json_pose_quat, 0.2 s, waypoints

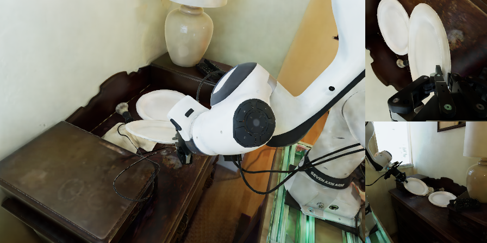R 407 156 161, 51 -42 -75, -42 64 -65, 11. Camera 238 561 605, 28 -71 -64, -89 -44 10
{"arm": {"position": [0.407, 0.156, 0.161], "rotation": [0.187, -0.301, 0.885, -0.301], "gripper": 0.011}}

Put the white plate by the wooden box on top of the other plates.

{"arm": {"position": [0.402, 0.150, 0.172], "rotation": [0.188, -0.302, 0.879, -0.318], "gripper": 0.000}}
